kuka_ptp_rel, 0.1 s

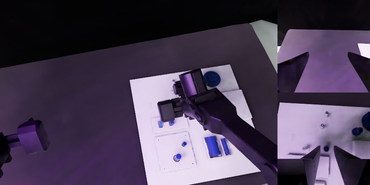R joints 9 99 60 -24 4 8, 396 -199 50, 46 0 -89, 1 -100 0, 29. L joints 0 71 73 -45 1 -1, 352 245 267, 74 -2 -68, 0 -100 3, 86. Camera 157 -4 754, 40 -8 -91, -21 -98 -1

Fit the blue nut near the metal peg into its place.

R: PTP_REL {A1 0.10, A2 0.35, A3 -0.51, A4 0.87, A5 0.05, A6 0.09}
R: GRIP(30.5)
